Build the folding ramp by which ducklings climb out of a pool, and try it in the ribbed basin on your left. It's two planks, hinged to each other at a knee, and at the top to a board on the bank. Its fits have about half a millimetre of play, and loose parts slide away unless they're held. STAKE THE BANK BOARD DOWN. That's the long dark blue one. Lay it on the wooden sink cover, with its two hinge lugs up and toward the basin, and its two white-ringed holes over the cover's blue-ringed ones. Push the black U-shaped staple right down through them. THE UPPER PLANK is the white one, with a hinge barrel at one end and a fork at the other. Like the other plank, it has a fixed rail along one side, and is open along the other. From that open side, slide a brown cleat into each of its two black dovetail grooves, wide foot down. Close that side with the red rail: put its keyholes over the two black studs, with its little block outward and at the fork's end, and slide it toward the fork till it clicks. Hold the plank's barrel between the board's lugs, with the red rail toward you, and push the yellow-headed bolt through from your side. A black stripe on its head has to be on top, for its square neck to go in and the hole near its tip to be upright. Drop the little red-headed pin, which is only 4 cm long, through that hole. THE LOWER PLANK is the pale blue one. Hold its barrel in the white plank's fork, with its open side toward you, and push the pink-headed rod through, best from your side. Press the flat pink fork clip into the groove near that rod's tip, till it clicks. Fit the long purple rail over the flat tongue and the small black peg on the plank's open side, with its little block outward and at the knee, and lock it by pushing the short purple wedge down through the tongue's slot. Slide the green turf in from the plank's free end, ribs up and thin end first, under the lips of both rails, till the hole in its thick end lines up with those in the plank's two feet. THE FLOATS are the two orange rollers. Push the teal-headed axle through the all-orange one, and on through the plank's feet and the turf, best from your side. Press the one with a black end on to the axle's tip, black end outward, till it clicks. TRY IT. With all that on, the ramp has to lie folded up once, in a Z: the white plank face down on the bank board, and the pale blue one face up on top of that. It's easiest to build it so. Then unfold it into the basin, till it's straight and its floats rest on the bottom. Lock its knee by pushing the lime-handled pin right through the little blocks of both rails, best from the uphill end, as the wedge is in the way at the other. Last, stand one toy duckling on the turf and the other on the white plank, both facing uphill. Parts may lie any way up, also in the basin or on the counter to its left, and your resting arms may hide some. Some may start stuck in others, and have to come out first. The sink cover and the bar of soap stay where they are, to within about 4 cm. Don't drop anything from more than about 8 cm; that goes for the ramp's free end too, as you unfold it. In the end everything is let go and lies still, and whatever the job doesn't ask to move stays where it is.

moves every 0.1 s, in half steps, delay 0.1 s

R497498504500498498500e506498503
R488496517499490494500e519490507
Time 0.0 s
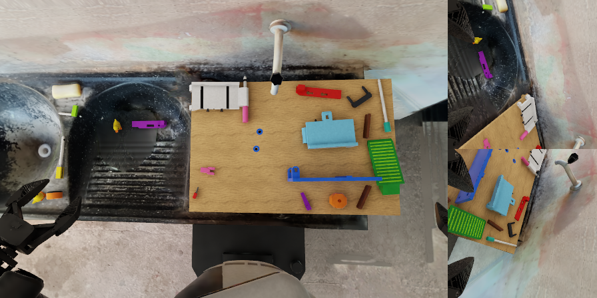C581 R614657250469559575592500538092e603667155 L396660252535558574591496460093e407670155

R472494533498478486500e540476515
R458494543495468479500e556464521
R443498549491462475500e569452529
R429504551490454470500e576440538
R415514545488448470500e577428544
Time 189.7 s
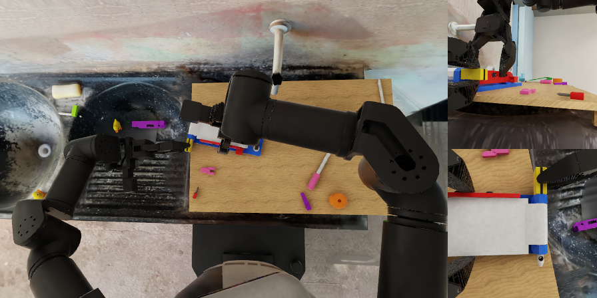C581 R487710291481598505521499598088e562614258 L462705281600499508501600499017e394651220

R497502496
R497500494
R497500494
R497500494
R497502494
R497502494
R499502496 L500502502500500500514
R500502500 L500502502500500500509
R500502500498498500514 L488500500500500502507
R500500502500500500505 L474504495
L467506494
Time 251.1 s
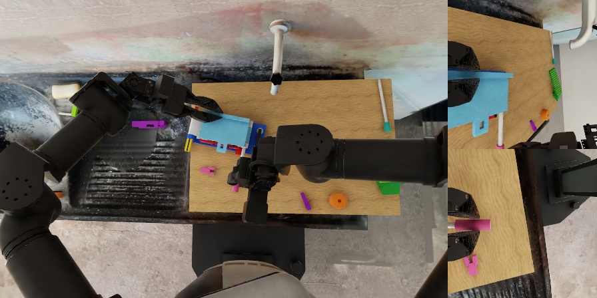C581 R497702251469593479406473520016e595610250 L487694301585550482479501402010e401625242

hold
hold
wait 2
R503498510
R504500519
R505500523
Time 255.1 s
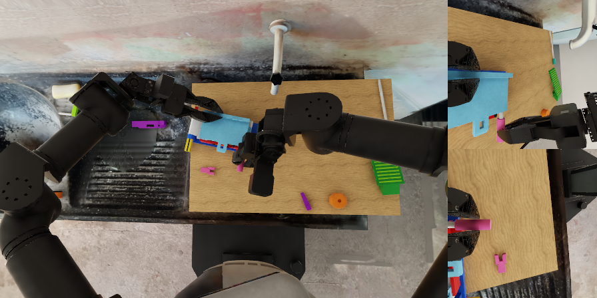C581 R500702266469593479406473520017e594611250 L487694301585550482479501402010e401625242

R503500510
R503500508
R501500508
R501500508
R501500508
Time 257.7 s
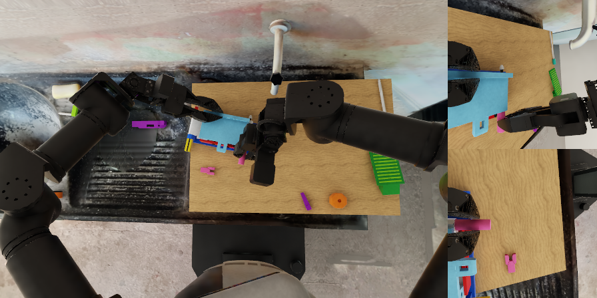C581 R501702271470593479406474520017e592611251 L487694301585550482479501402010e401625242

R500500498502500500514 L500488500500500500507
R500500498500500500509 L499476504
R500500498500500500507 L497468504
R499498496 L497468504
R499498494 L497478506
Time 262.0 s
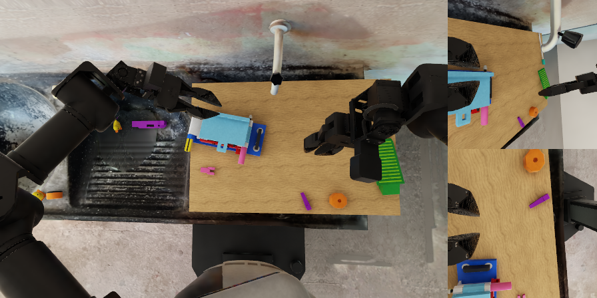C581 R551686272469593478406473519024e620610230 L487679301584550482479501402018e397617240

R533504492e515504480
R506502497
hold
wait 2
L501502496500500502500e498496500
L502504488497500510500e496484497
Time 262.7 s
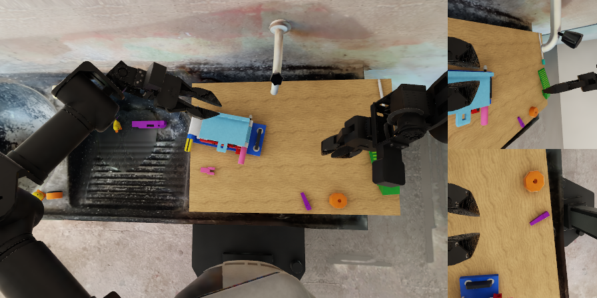C581 R559687271470593478406474520024e624611225 L487679301584551482479501402018e397616240

L501508474494500517500e493470495
L499508462495500526500e489458491
L488514450496498532500e486448486
L477516445497498536500e484444482
L462520438497498540500e485444478
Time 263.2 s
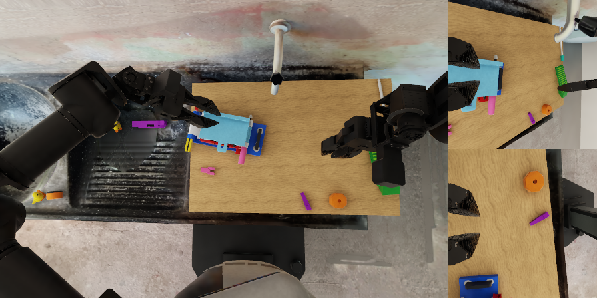C581 R559687270470593478406474520024e624611225 L485682294572567482483492402018e395608237

L453520441501496540500e485448476
L447518445503496539500e485454474
L448514451503498535500e487462476
L457510462505500527500e490470481
L473506476504500515500e494482487
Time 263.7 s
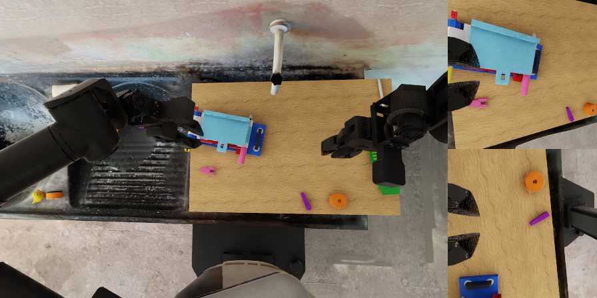C581 R559687270470593478406474520024e624611225 L473687281547587486490489401018e391597232

L487502488e497492494
L495502495
hold
L498504498
L500502498
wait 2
L505506495500500502500e505498505
L515514490501498508500e516494516
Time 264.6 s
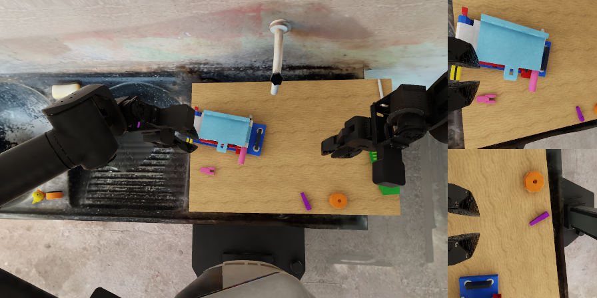C581 R559687270470593478406474520024e624611225 L470687280543590488492490401018e392594232

L527528477502496514500e531486528
L531536464505498523500e543482538
L517544450506500531500e553480543
L504544442509506536500e557482544
L486538440511510538500e559484540
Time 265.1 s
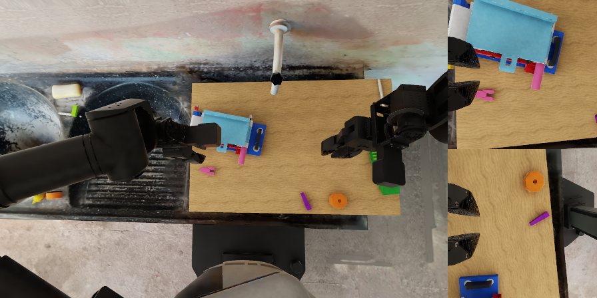C581 R559687270470593478406474520024e624611225 L473696272525597493497494400018e400591238

L475528444509514536500e554486533
L473516460508514529500e545490526
L483508476506510517500e528494516
L495502489503506506500e511496506
hold
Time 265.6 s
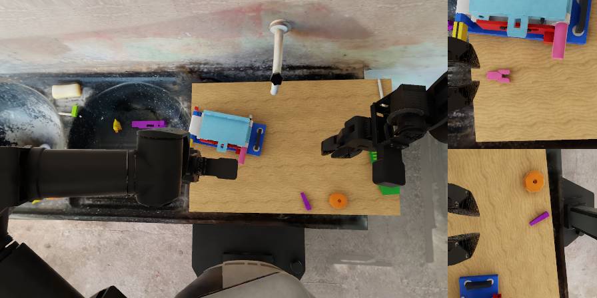C581 R559687270470593478406474520024e624611225 L468702262500600500489500401018e410588245

hold
hold
hold
L504510501500500500514
L508522499500500498514
L508530497498500498510
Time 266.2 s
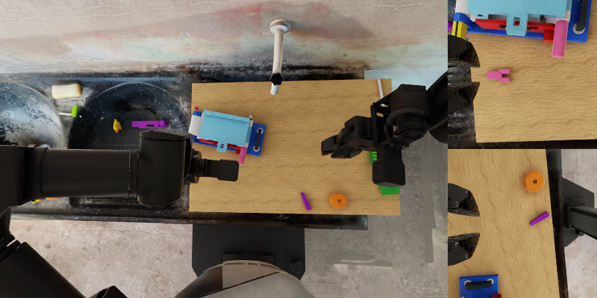C581 R559687270470593478406474520024e624611225 L469703262500600501489501401028e411589246

L506530497
L506530499
L506532499
L502524498
L500520498
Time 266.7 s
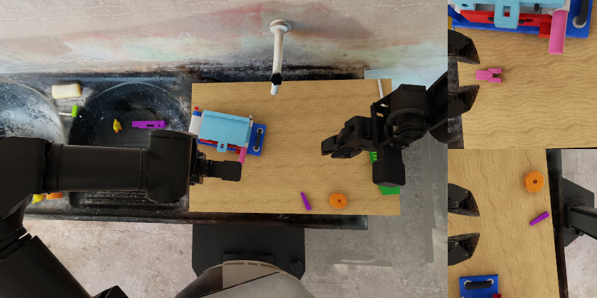C581 R559687270470593478406474520024e624611225 L470710262501600500489500401031e413593248

L502522500
L500516500
L500508498
L500502500498500500469
L500502500498500500469
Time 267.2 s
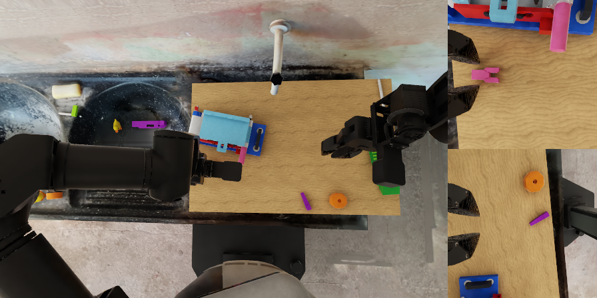C581 R559687270470593478406474520024e624611225 L470713262501600499489499401022e413595249

L500502500500500498479
L500502500500500498486
L500500500500500500486
L500500500500500500486
L500490500
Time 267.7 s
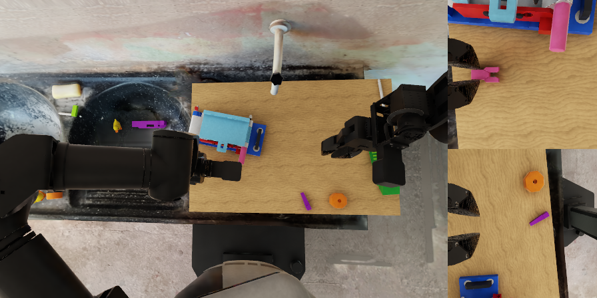C581 R559687270470593478406474520024e624611225 L470713262501600499489500401015e413595249

L500480500
L500456500
L500438502
L501430504
L501428504
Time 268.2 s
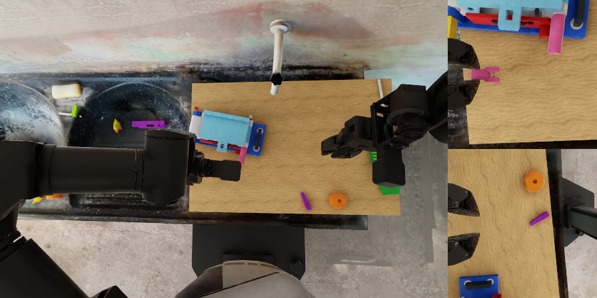C581 R559687270470593478406474520024e624611225 L470702261501600499489499401015e412589246

L503454504
L503484504
hold
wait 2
L498458500
L498418500
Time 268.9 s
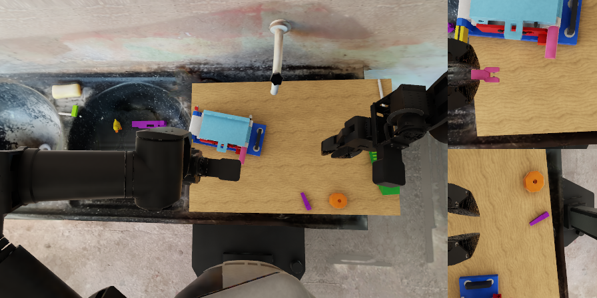C581 R559687270470593478406474520024e624611225 L469695261501600498489498401015e410584243

L503438508
L503480506
hold
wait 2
L506500503e502500502
L521500507499504494490e503504504
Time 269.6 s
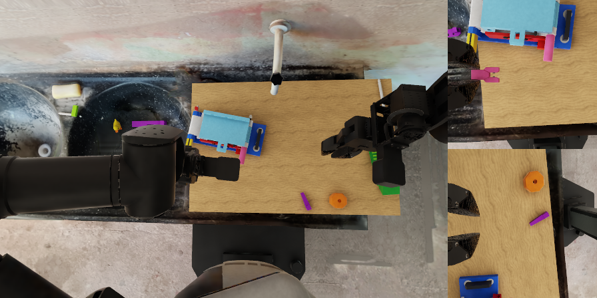C581 R559687270470593478406474520024e624611225 L470687262501600499489499401015e409580240

L545502514500512488490e505508509
L567504515500516484490e508514513
L585504515501520480490e514520518
L601502513499528476490e515524520
L610498508499534474490e515530522
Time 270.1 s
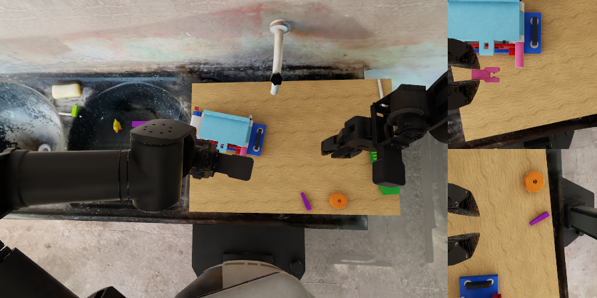C581 R559687270470593478406474520024e624611225 L488687266517599498472503404015e412584244

L615496499500538472490e517536524
L617492487500544472490e519540525
L610492478499550474490e523542525
L599492467501556478490e525546525
L582496458502560482490e525552523
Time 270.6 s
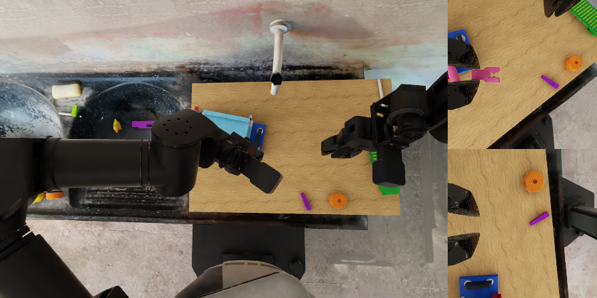C581 R559687270470593478406474520024e624611225 L514685264536593489440513421015e416592249

L567500452504562484490e525554522
L549510452508562489490e524556519
L528518453511564493490e524558517
L512526457512564498490e524558513
L496536469516560502490e525556511
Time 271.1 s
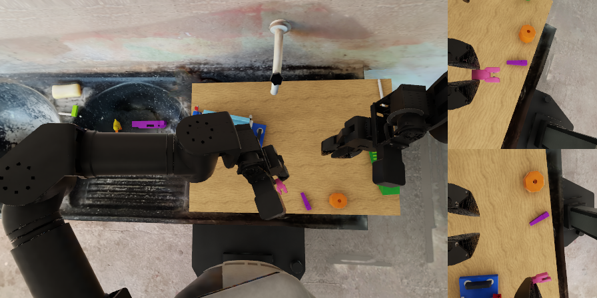C581 R559687270470593478406474520024e624611225 L526688251531591474406525475015e423607254

L486542480520558505490e523556507
L477546491521554509490e524556505
L472548500521550511490e522552503
L470548510523544511490e520548501
L471546518523538511490e518544498
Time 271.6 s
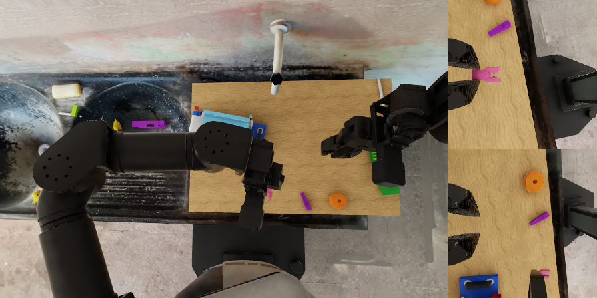C581 R559687270470593478406474520024e624611225 L519700251512598484405516527015e428620256

L473540521521534511490e516540498
L477532521519528511490e514534498
L483524520515520510490e512526498
L488518515509514507490e510520497
L495510509506510503490e506512499
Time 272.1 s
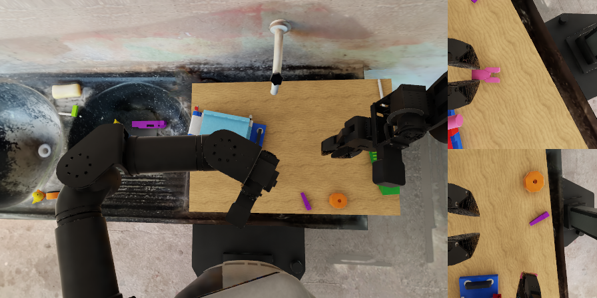C581 R559687270470593478406474520024e624611225 L512708256500600498413501549015e431628255

L497504504e502504500
hold
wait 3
L502502500
L502506502
L502508502502500500490
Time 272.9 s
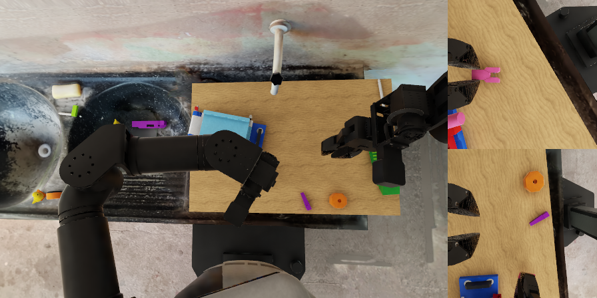C581 R559687270470593478406474520024e624611225 L512709257500600499414501551015e431629255

L500508500
L500506498
L500506498500498498490
L500506498
L498506500
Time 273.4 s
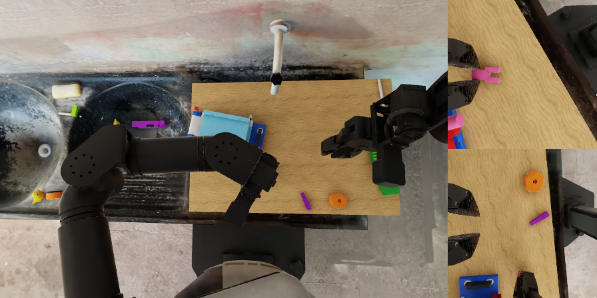C581 R559687270470593478406474520024e624611225 L513710257501600500414500551015e431630255

L500506502
L500506502502500500490
L500506500
L500506498
L500508498
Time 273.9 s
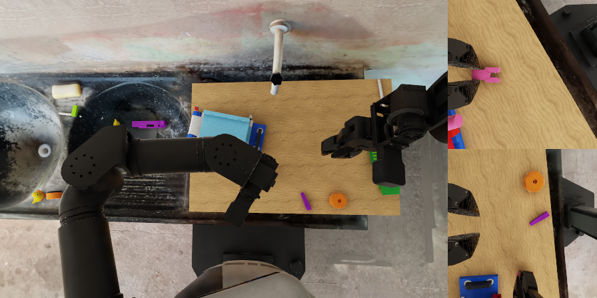C581 R559687270470593478406474520024e624611225 L513711258501600501414500551015e431630255

L500508500502498500490
L500506500
hold
hold
hold
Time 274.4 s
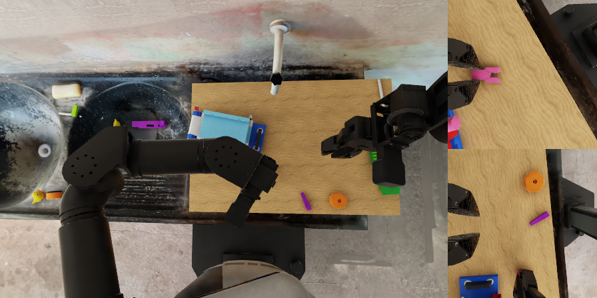C581 R559687270470593478406474520024e624611225 L513712257501600502414500550015e431631254

hold
L498502500500500500514
L500500500500500500513
L500500500500500500511
hold
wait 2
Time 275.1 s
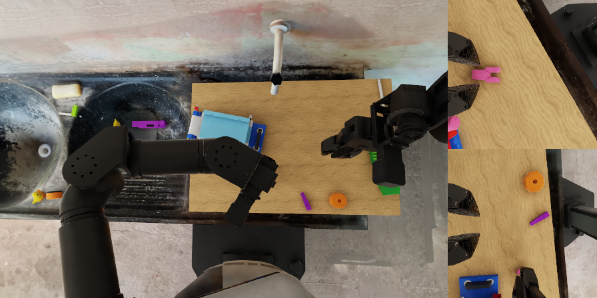C581 R559687270470593478406474520024e624611225 L513712257501600502414500550027e431630254

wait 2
L500474500
L500450500
L503424504
L503414506
L503444506
L503482506
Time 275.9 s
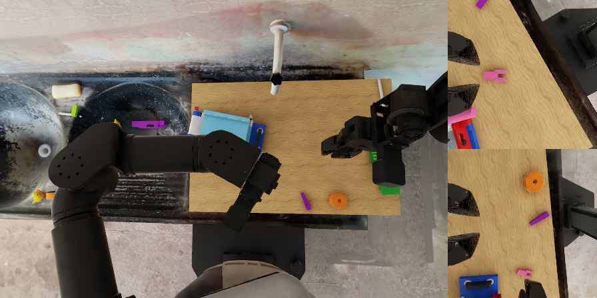C581 R559687270470593478406474520024e624611225 L513699257501600502414500551027e429625255

hold
hold
L485498506e488496498
L450492514e457488490
L406484522e420476477
L372478521502500502500e394468462
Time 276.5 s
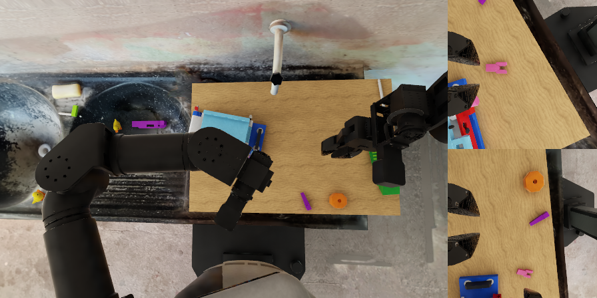C581 R559687270470593478406474520024e624611225 L503696259501600502414500551027e420621252

L355472513e382464446
L359468498e384466432
L375468488e397470426
L404474481498498498500e420478435
L439484486e451486455
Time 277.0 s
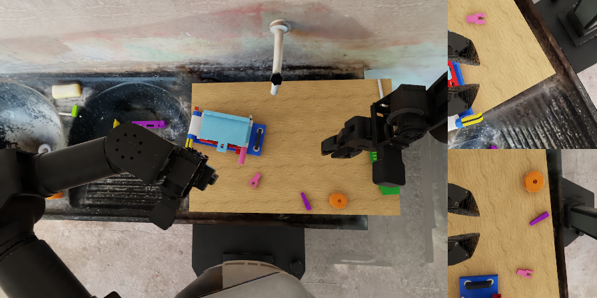C581 R559687270470593478406474520024e624611225 L473689259500600502414499551027e398615240

L474494495e481494479
L496498497
hold
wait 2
R492504503496502499500e495502507
R465518507486508498500e478512531
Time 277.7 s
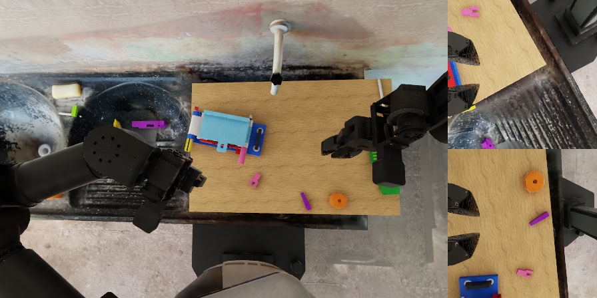C581 R558687270469593477406474520024e621613228 L468688258501600502414500550027e392613235

R428536511474516499500e454528558
R395554504462520499500e430544575
R376564492452520496500e411560581
R366566472448518495500e402570572
R370558461450518495500e404568554
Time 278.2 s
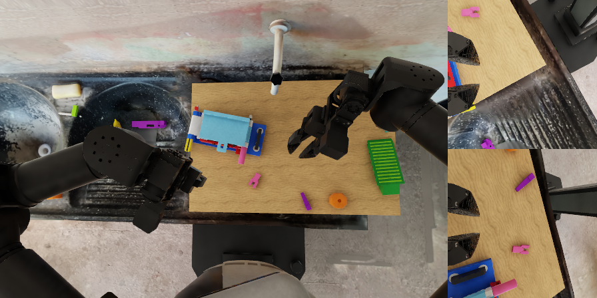C581 R535698271466583455410486541024e609621240 L468688258501600502414500550027e392613235

R395544458458512496500e421558536
R433526471474506497500e449538520
R473512488490504499500e479516505
R492502499
hold
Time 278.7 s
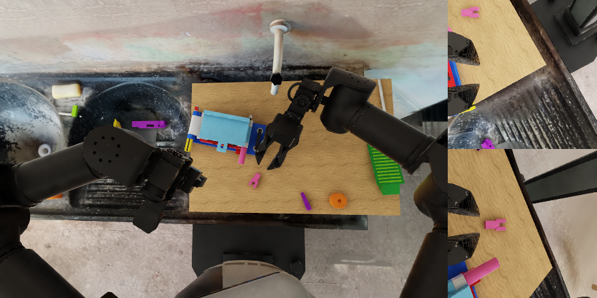C581 R517706264464570439413499550024e594631247 L468688258501600502414500550027e392613235

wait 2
R495508493500500500507
R490514485500500500507
R489520476498500498505
R493516479
R492518481
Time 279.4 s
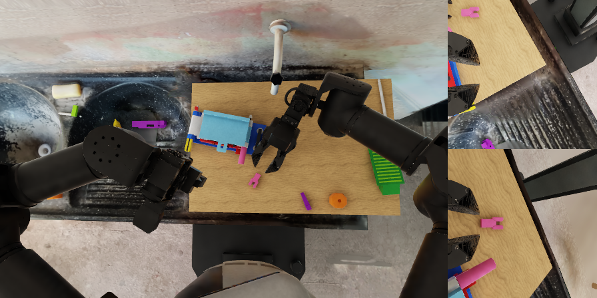C581 R514709261464570439414499550030e594632247 L468688258501600502414500550027e392613235

R490520481
R492520481
R492516483
R495510489
R499504494
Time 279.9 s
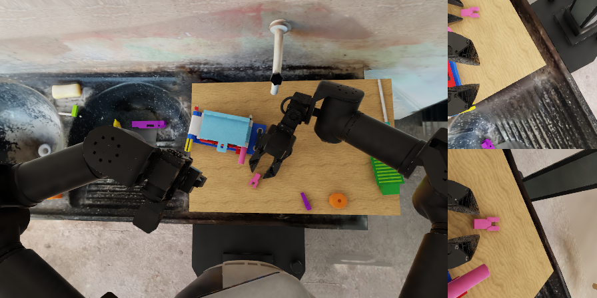C581 R513712257464570439414500551030e594633247 L468688258501600502414500550027e392613235

R500502498500498500469
R500502500500498500469
R498500500500500500479
R498500500500500500485
R500500500500500500485
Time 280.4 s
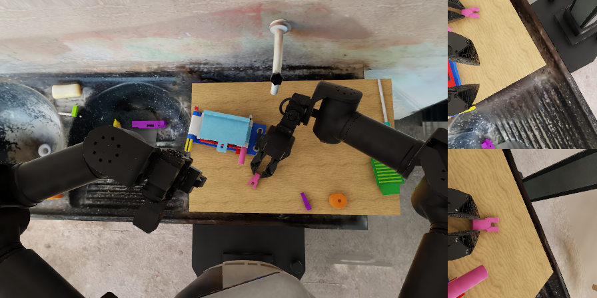C581 R512712257464570439414500550015e594634247 L468688258501600502414500550027e392613235

R502500500500500500485
R502490500
R500478500
R500456502
R499438504
R499428506
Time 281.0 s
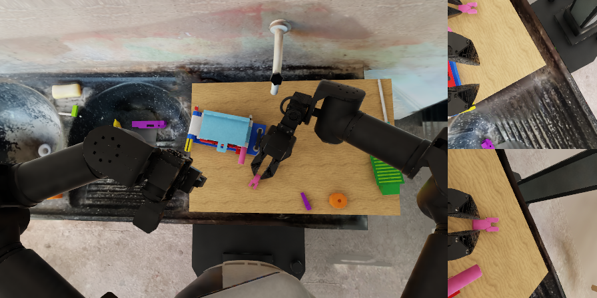C581 R513705256464570438413500550015e596630247 L468688258501600502414500550027e392613235

R497428504
R497456504
R498484502
R500496500
hold
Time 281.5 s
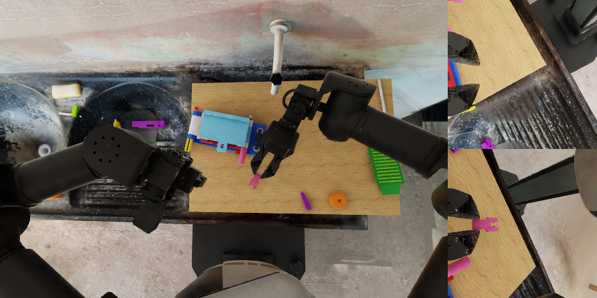C581 R513697257464570438413500550015e599625246 L468688258501600502414500550027e392613235

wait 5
R504502501502500498490e502498498
R512510500507502493490e508490497
R522522503514504486490e517480492
R536528505521506479490e526472489
R545530510527508475490e532464484
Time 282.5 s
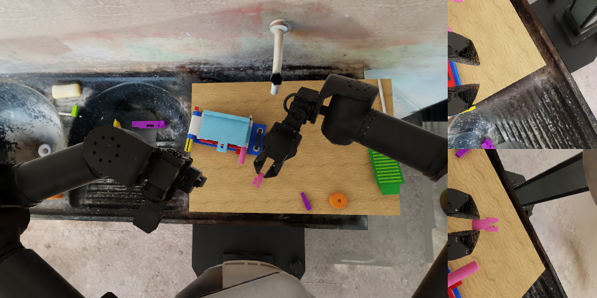C581 R517700258470579447416504553015e603621244 L468688258501600502414500550027e392613235

R550528517535508476490e537460479
R553524527543508477490e542458473
R552510537549510482490e543458467
R545494544552510487490e543458463
R534476549555510493490e541462461
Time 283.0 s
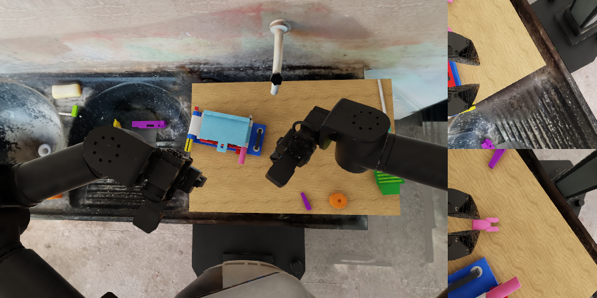C581 R531705268483598487422495563015e612612238 L468688258501600502414500550027e392613235

R520458547555508499490e537466461
R511446542550506503490e533472462
R501438536546504506490e529478463
R496438528539502509490e524484469
R494448517529502508490e518488474
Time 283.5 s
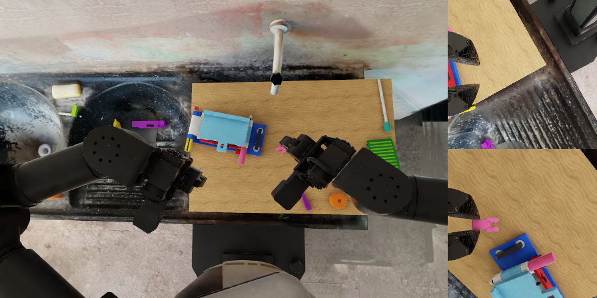C581 R533693279481594528427467560015e620605230 L468688258501600502414500550027e392613235

R495468507516502504490e510494487
R496488501506500503490e503498494
hold
hold
hold
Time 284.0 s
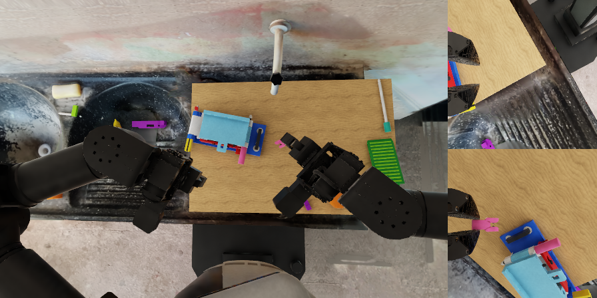C581 R533687281478590538429459557015e622605227 L468688258501600502414500550027e392613235

hold
R497506506504500501490e500504502
R494516527511502506490e497516506
R488530547519504509490e494534511
R488542561529506512490e490550515
R480546560534504517490e488564515
R477546549536502517490e487574510
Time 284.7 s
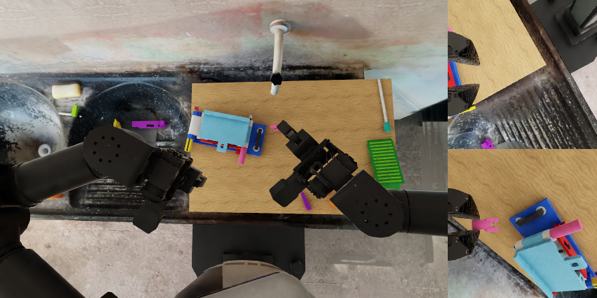C581 R529692295471575560436438546015e620614229 L468688258501600502414500550027e392613235

R473540535540500517490e485580506
R470530512540496519490e486580500
R469522490536494517490e487574492
R470512480530494514490e487564490
R473508472522494513490e491550489
